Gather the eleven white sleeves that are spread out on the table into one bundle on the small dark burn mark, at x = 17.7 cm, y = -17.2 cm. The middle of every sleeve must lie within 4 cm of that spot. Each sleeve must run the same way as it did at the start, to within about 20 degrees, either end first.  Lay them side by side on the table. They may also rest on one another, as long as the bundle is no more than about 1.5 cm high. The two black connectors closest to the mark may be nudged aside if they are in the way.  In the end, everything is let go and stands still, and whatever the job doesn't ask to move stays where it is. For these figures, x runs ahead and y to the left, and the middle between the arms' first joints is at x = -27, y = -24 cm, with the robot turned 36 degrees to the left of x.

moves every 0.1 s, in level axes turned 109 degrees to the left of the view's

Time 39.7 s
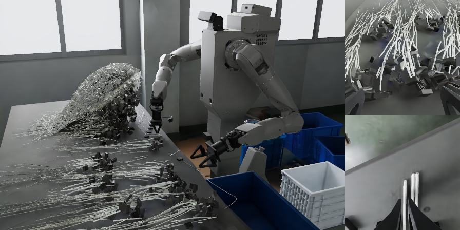C566 R571678302501600499409501541008e657586251 L403646310498538593600502501089e437632156

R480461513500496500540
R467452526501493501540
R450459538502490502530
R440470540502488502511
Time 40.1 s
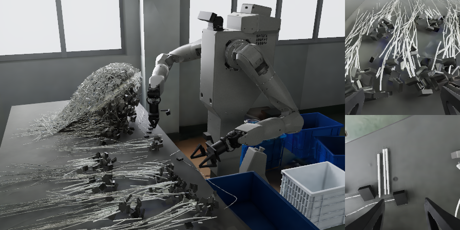C566 R559662312501600501405501532050e652586260 L403646310498538593600502501089e437632156

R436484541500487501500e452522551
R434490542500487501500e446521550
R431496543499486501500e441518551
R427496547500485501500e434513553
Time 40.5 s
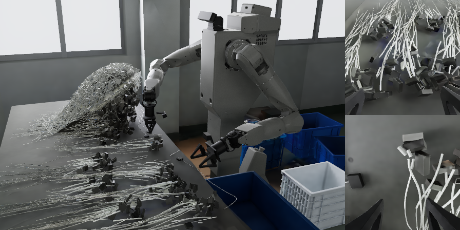C566 R541661324501600500402501518051e636592276 L403646310498538593600502501089e437632156

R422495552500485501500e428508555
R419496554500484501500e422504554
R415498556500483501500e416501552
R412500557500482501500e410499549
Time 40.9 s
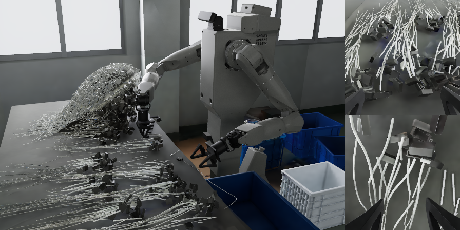C566 R522660340501600500400501504051e617594289 L403646310498538593600502501089e437632156

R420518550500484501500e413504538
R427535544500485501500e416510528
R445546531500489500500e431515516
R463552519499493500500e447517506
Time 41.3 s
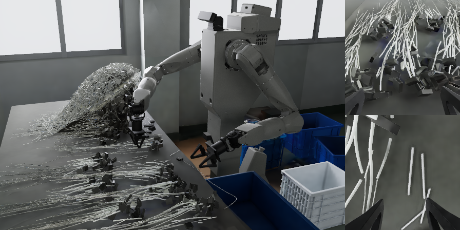C566 R504669353499600501400499491051e598596297 L403646310498538593600502501089e437632156

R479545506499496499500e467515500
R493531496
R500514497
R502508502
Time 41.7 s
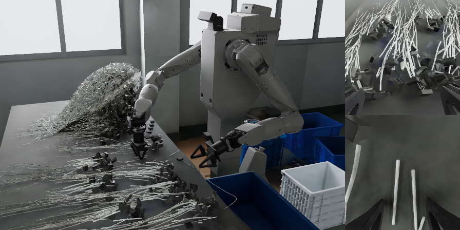C566 R501681351501600500401501488051e590601297 L403646310498538593600502501089e437632156

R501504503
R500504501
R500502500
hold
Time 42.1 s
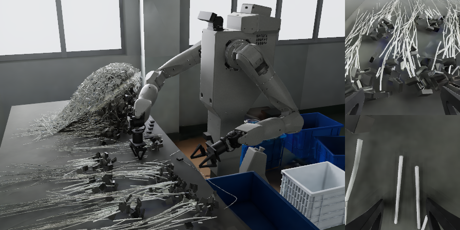C566 R501682352501600500401501488051e590601297 L403646310498538593600502501089e437632156

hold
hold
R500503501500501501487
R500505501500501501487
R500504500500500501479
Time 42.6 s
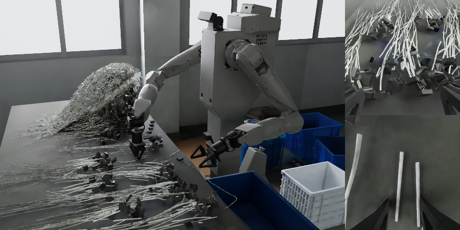C566 R501682354500600501401500489035e590601297 L403646310498538593600502501089e437632156

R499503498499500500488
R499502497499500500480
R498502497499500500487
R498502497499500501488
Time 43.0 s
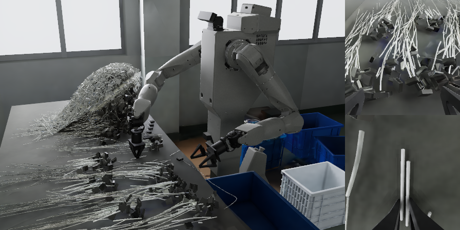C566 R502682354501600501401501489009e590601297 L403646310498538593600502501089e437632156

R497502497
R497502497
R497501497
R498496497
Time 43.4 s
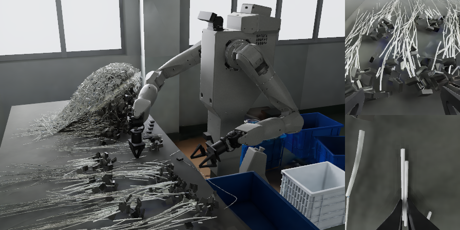C566 R502682354501600500401501489006e590601297 L403646310498538593600502501089e437632156

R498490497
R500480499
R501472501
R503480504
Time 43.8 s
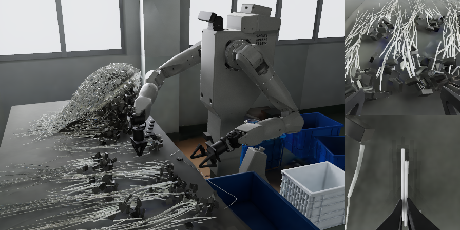C566 R500677351500600498401500488006e591599297 L403646310498538593600502501089e437632156

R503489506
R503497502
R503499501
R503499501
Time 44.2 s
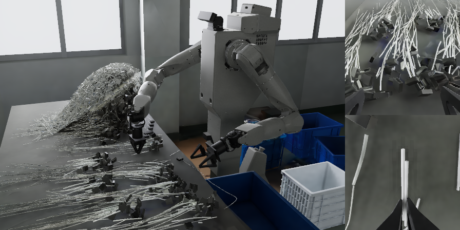C566 R500674353499600500401499488006e591598298 L403646310498538593600502501089e437632156

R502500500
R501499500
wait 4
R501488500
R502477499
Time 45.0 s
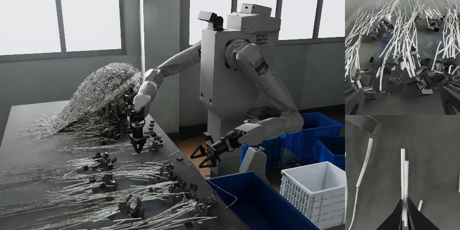C566 R501673351501600498401500488006e593597298 L403646310498538593600502501089e437632156

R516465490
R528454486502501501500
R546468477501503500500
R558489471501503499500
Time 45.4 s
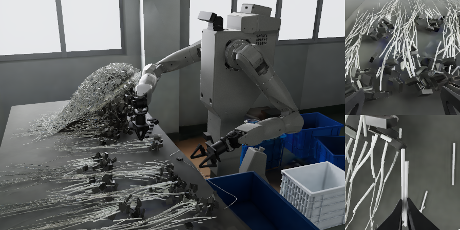C566 R511658345499600501401499490006e607592295 L403646310498538593600502501089e437632156

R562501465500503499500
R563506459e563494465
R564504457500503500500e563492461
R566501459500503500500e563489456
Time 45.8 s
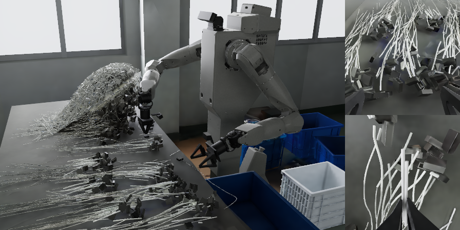C566 R531658332499600500400499493006e627590285 L403646310498538593600502501089e437632156

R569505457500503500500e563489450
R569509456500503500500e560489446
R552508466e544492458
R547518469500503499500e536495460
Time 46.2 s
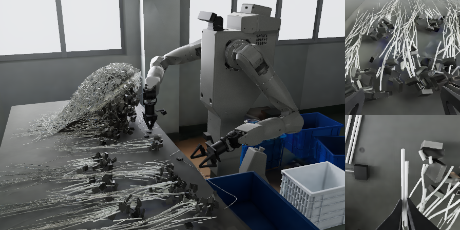C566 R550661320499600500400499495006e644587271 L403646310498538593600502501089e437632156

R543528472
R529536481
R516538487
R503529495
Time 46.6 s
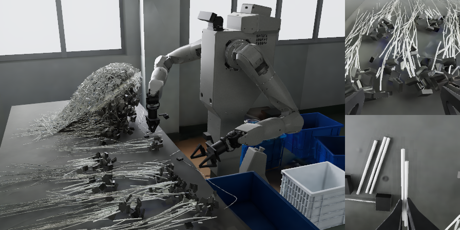C566 R560673313500600500400500498006e650588261 L403646310498538593600502501089e437632156

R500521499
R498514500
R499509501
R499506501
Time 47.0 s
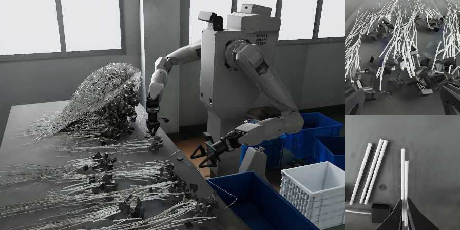C566 R560678313500600500400500498006e649590261 L403646310498538593600502501089e437632156

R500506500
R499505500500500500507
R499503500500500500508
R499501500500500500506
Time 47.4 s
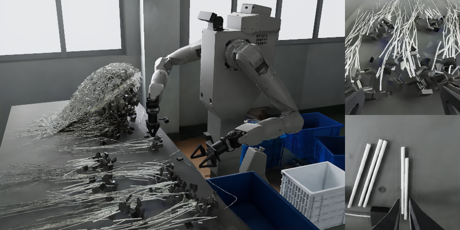C566 R560679313500600500400500498012e649591261 L403646310498538593600502501089e437632156

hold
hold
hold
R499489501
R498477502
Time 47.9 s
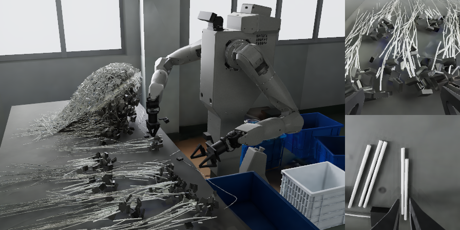C566 R559678312500600499400500497012e649590262 L403646310498538593600502501089e437632156

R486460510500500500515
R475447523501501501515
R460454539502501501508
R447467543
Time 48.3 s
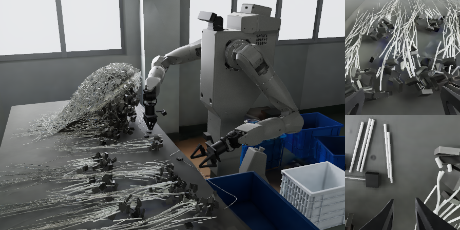C566 R550661322501600500400501499026e644588270 L403646310498538593600502501089e437632156

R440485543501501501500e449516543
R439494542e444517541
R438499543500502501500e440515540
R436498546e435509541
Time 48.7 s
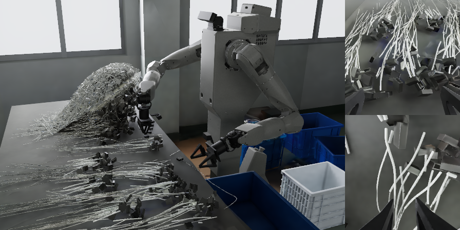C566 R532661335501600499400501501026e626593284 L403646310498538593600502501089e437632156

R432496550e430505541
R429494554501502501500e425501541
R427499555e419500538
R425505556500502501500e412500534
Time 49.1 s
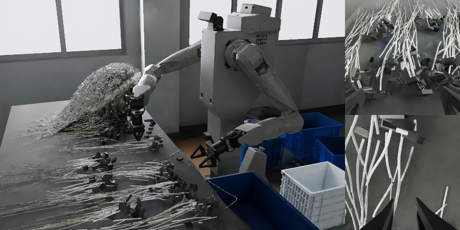C566 R514661350501600500400501503026e606595295 L403646310498538593600502501089e437632156

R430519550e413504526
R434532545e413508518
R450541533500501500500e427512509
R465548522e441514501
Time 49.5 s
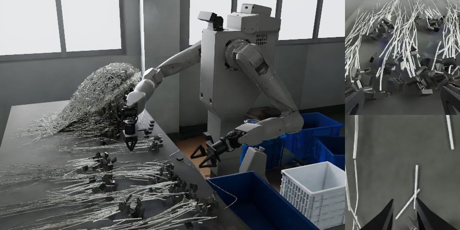C566 R497669364499600501400499505026e586596300 L403646310498538593600502501089e437632156

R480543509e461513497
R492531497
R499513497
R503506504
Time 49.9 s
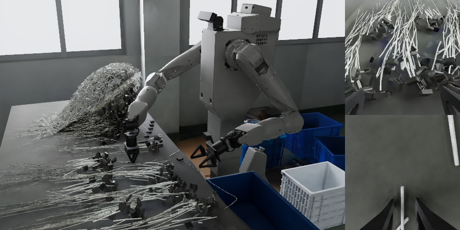C566 R493682363500600499400500504026e576601299 L403646310498538593600502501089e437632156

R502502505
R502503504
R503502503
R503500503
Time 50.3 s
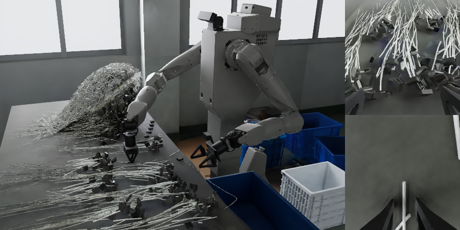C566 R493682364500600499400500504026e576600299 L403646310498538593600502501089e437632156

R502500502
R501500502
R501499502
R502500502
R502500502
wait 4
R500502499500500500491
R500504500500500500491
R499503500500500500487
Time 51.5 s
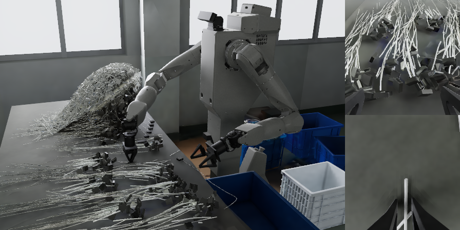C566 R494682365500600500400500504015e576600299 L403646310498538593600502501089e437632156

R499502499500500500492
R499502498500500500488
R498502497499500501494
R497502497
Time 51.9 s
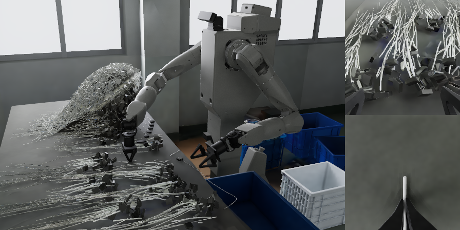C566 R495682366501600500400501504003e576600299 L403646310498538593600502501089e437632156

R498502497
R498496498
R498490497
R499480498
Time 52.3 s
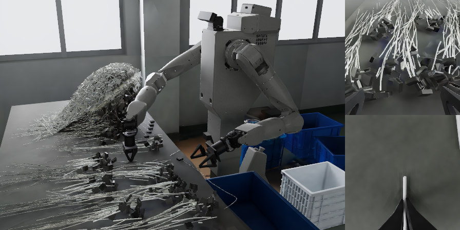C566 R494681364500600499400500504003e576600299 L403646310498538593600502501089e437632156

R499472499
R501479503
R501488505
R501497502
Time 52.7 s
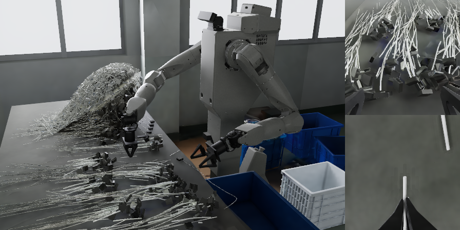C566 R493674365500600500400500504003e578598300 L403646310498538593600502501089e437632156

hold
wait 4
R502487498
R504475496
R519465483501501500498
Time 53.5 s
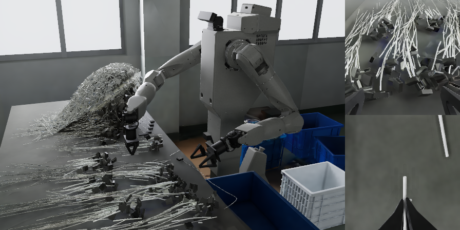C566 R495670361501600499400501504003e583597300 L403646310498538593600502501089e437632156

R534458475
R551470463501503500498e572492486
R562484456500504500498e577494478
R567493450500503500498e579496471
